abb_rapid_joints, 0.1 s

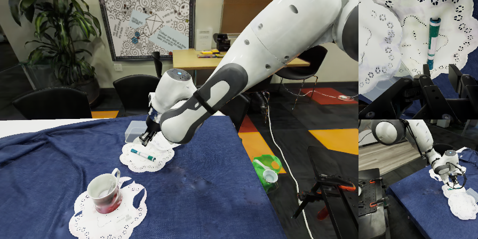R joints -6 62 -2 -80 4 168 -2, 812 -117 108, 44 -7 -90, 16 99 0, 32. Camera 502 352 579, 28 -78 -56, -94 -33 -2
MoveAbsJ [-6.2,62.1,-2.2,-79.7,3.7,168.1,-2.1], vmax, fine, tool0;
g_MoveTo 32.2;

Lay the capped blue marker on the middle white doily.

Stop;
